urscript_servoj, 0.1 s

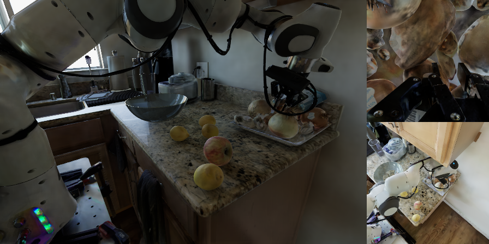R joints -10 56 -11 -51 34 110 -25, 806 -138 86, 19 32 -93, 1 94 33, 30. Camera 104 -481 305, 52 77 -37, 82 -57 -4
servoj([-0.1744, 0.9838, -0.2006, -0.8898, 0.5921, 1.9246, -0.4370])
rq_move(167)

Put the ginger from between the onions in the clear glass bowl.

servoj([-0.1765, 0.9802, -0.1952, -0.8928, 0.5955, 1.9271, -0.4390])
rq_move(168)
